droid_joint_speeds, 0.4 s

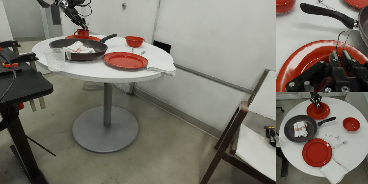R joints 40 71 -5 -53 -46 99 -55, 671 265 106, 26 -77 -58, -94 -35 4, 13. Camera 26 -760 307, 69 51 -51, 65 -75 13

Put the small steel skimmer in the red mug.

[0.00, 0.01, 0.00, 0.02, 0.00, -0.01, -0.01, 1.00]
